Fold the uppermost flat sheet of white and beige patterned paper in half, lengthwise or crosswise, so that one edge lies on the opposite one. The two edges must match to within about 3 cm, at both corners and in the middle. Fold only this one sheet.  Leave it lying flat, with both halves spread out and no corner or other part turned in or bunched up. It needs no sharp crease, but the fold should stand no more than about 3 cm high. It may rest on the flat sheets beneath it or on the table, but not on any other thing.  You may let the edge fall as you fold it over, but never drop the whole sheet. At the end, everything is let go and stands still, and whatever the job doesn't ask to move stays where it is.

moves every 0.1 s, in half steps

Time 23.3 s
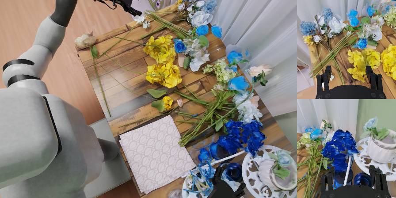C574 R576673235572529563567497426072e463696178 L492671405582556509509503400072e389678354

L506502483502504501500
L512504463501510503500
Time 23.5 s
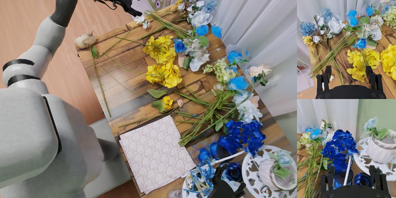C574 R576673235572529563567497426072e463696178 L492671403582556508507504400072e389678354

L523508433502518505500
L529510414504522506500e479480510
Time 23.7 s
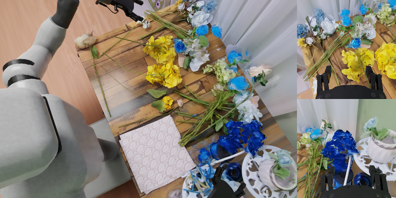C574 R576673235572529563567497426072e463696178 L495671396582557503500504400072e388677355

L536516390504528509491e479476514
L537526384505532512491
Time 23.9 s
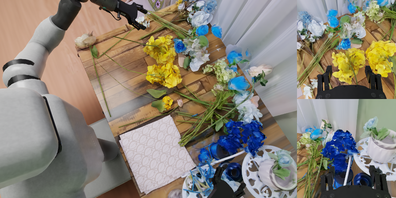C574 R576673235572529563567497426072e463696178 L499673385580560495490505401067e386675356

L541528375505534512490
L541526375506534510495
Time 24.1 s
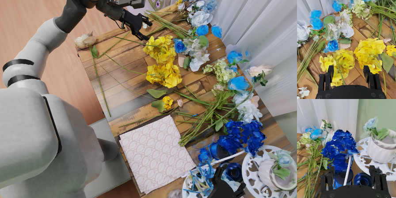C574 R576673235572529563567497426072e463696178 L503676372577563487478506403062e388674357

L541528375504534509493
L541532377504534509495e527480525
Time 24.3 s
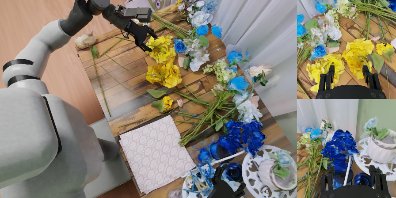C574 R576673235572529563567497426072e463696178 L507679360573566479467507406058e391673359

L540536379504534509492e535480524
L538540382506532510494
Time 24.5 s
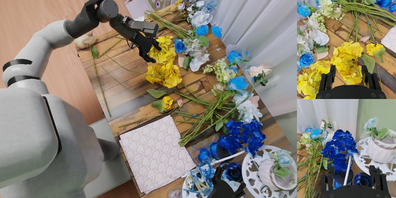C574 R576673235572529563567497426072e463696178 L511683348567568472456507410054e395672361

L539542381507532508492
L540544379505534507495
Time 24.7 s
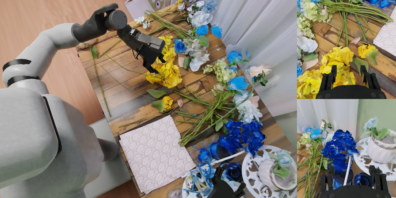C574 R576673235572529563567497426072e463696178 L515688336562571467446508416049e401672362

L539548381504534509493
L538552382504534509495
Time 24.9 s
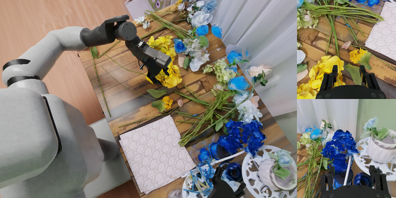C574 R576673235572529563567497426072e463696178 L519693325555574461437507423045e409673362

L537556384504534509492
L536562386503534511494
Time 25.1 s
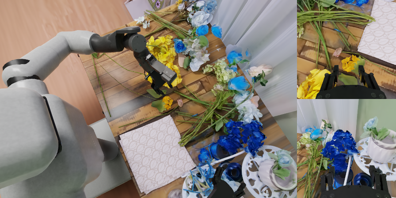C574 R576673235572529563567497426072e463696178 L522699313548576456428506431041e417674360

L536566390503534511492e588496482
L535570392504534509495e588494478
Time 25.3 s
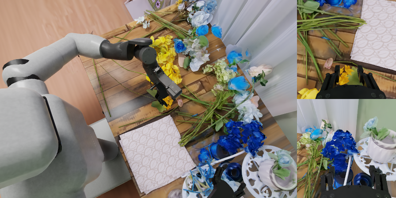C574 R576673235572529563567497426072e463696178 L526706302540578452420504441037e426674358

L535576401504532509493
L532580402504532509495
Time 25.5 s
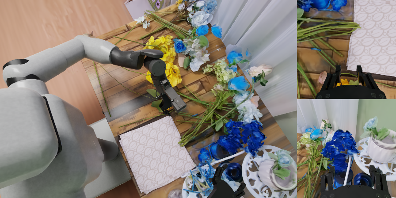C574 R576673235572529563567497426072e463696178 L529714292532580449413503450033e435674354

L528578415504526509500
L524572427503522508500
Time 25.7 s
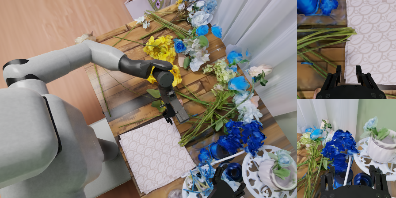C574 R576673235572529563567497426072e463696178 L532721284525581447409501458031e442674350

L518562447502512505500
L514552460e527504473
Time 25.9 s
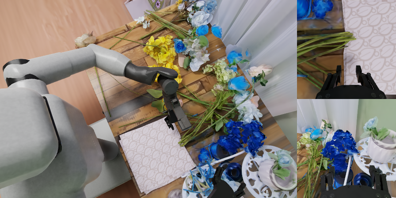C574 R576673235572529563567497426072e463696178 L534727279523581447408500461031e446675346

L509538473e514502485
L505528482
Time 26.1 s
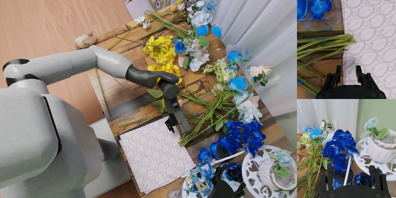C574 R576673235572529563567497426072e463696178 L535730277522582447408500461031e447675344

L503512490
L500506496
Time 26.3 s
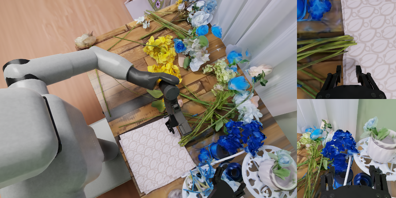C574 R576673235572529563567497426072e463696178 L535731276522582447408500461031e447675344

hold
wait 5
L501504498
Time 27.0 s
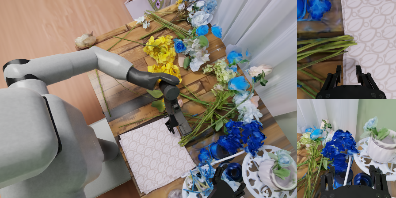C574 R576673235572529563567497426072e463696178 L535732276522582447408500461031e447675343

L500508496
L501510494
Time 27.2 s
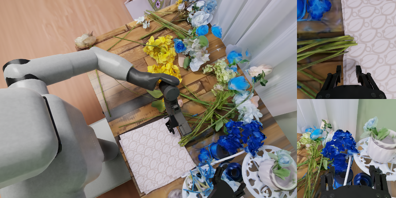C574 R576673235572529563567497426072e463696178 L535732275522582447408500461031e447676343

L500506496
L499506497
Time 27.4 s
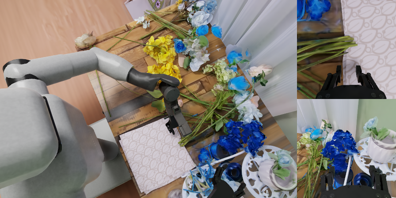C574 R576673235572529563567497426072e463696178 L535733275522582447408500461031e448676343

L499510497
L500512496
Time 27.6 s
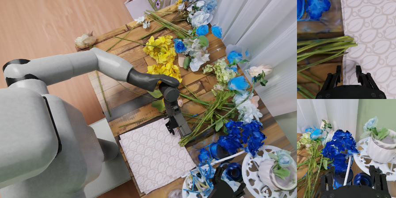C574 R576673235572529563567497426072e463696178 L535734275522582447408500461031e448676342

L500508496
L499508497500502500500
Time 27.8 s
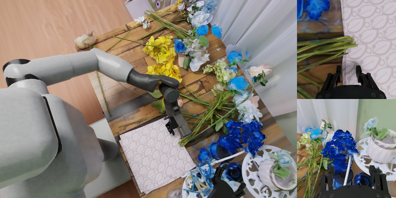C574 R576673235572529563567497426072e463696178 L535735274522582447408500462031e448676342

L499510497
L499512497
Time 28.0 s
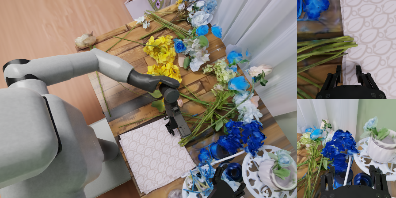C574 R576673235572529563567497426072e463696178 L535736274522582447407500462031e448677341

L501508498
L500508500
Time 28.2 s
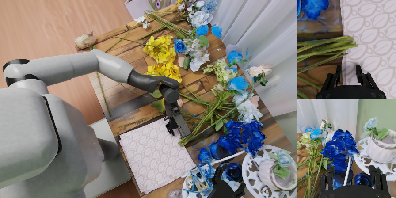C574 R576673235572529563567497426072e463696178 L536736274522582447407500462031e448677341

L500510500
L498508499
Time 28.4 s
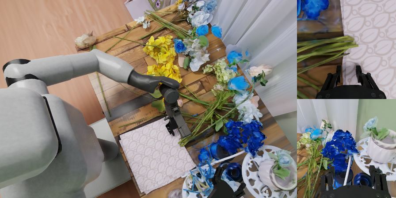C574 R576673235572529563567497426072e463696178 L536737274522582447407500462031e448677341

L497510501
L500500500
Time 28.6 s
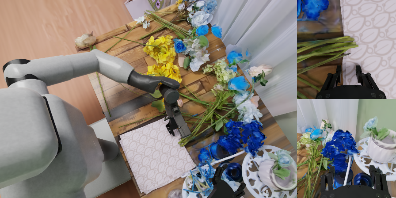C574 R576673235572529563567497426072e463696178 L536737274522581446407500462031e448677341

hold
hold
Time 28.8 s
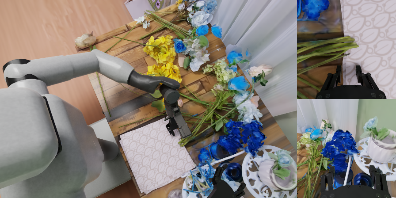C574 R576673235572529563567497426072e463696178 L536737274522582447407500462031e448677341

hold
L499502502500500500469
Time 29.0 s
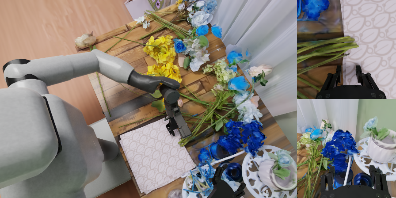C574 R576673235572529563567497426072e463696178 L536737274522582447407500462025e448677341

L500502500500500500469
L500502500500500500481
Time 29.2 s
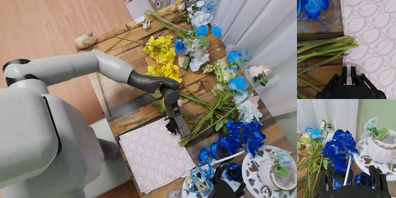C574 R576673235572529563567497426072e463696178 L536737274522582447407500462009e448677341

L500500500500500500492
L500500500498500499492
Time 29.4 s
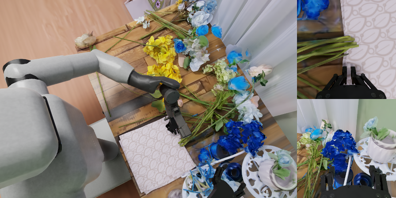C574 R576673235572529563567497426072e463696178 L536737274522582447407500462009e448677341

L500500500498500499492
hold
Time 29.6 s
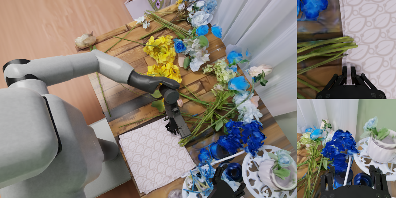C574 R576673235572529563567497426072e463696178 L536737274522581446407500462009e448677341

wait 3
L498492499
L496488498502500501492
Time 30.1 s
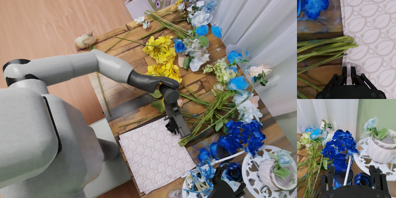C574 R576673235572529563567497426072e463696178 L536737274522581446408500462009e447677341

L482488495
L470492493
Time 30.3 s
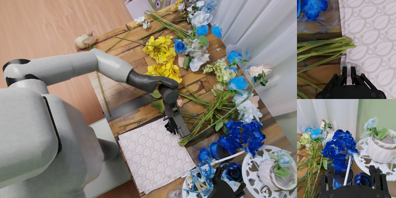C574 R576673235572529563567497426072e463696178 L534735273522582447408500462008e447677342

L462498494
L462500494
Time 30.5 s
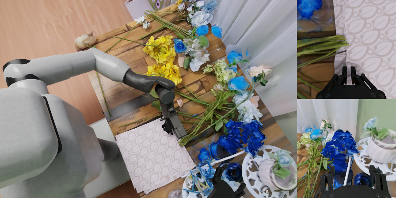C574 R576673235572529563567497426072e463696178 L530735273522582447408500462008e444678343

L474484493
L485470494
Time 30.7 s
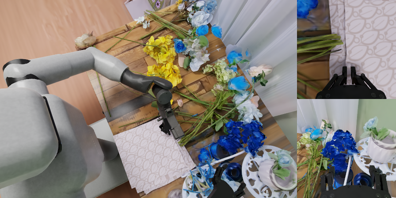C574 R576673235572529563567497426072e463696178 L528734273522582447408500462008e442678345

L492444494
L493426496
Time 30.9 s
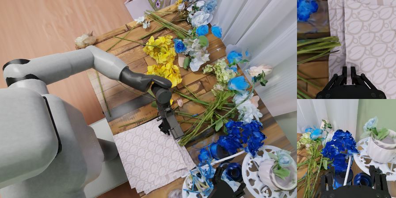C574 R576673235572529563567497426072e463696178 L527728272521582447408499462008e443677346

L484412492
L474408489
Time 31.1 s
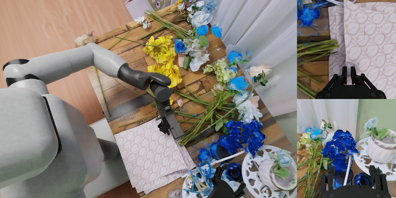C574 R576673235572529563567497426072e463696178 L525719271521582447408499462008e443675348

L456414480
L446422474
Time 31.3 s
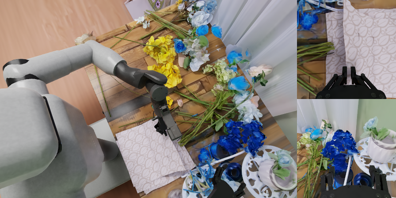C574 R576673235572529563567497426072e463696178 L520711269522582447408500461008e443673350

L436444472
L436462472
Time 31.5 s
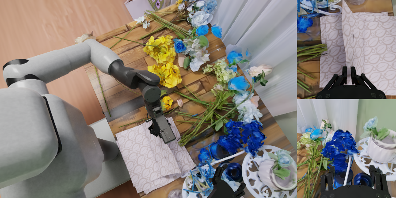C574 R576673235572529563567497426072e463696178 L514706267522582447408500462008e441673351

L445478476
L441486474
